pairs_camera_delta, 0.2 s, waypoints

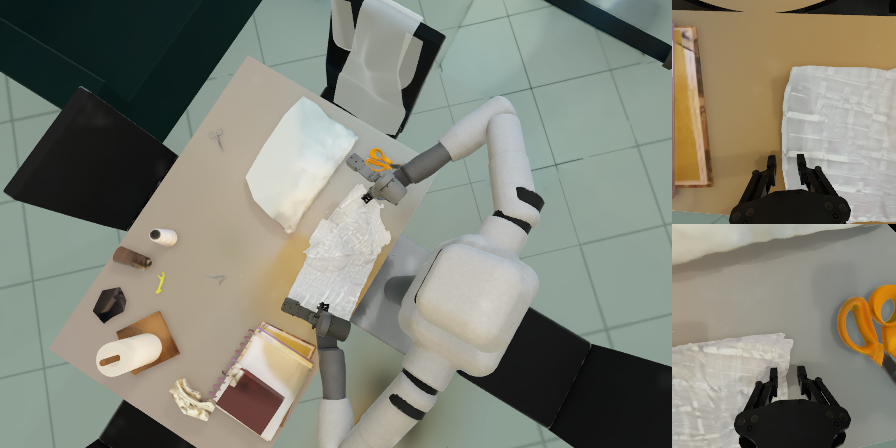R 112 -106 1363, -16 -2 99, 70 -71 10, 25. L -60 291 1308, -21 5 98, 36 -92 13, 27. Camera 1356, 0 -13 -99

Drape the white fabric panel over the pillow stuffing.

R: position x=+0 y=+1 z=+5 rotation rx=+0.0 ry=-0.2 rz=-0.1 grip=-1 | L: position x=+0 y=+0 z=+6 grip=-2
